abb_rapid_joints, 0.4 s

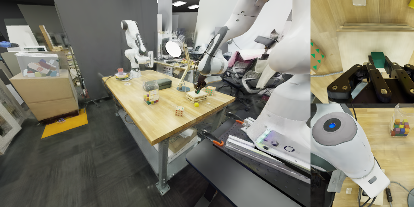R joints -36 28 9 -137 -2 179 -14, 505 -239 82, 25 -6 -97, 24 97 0, 26. Camera 14 572 461, 71 -51 -49, -59 -81 -3
MoveAbsJ [-35.7,28.1,8.7,-136.6,-2.3,179.1,-13.6], vmax, fine, tool0;
g_MoveTo 25.8;

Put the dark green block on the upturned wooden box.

MoveAbsJ [-35.6,28.2,8.6,-136.6,-2.3,179.4,-13.8], vmax, fine, tool0;
g_MoveTo 4.4;
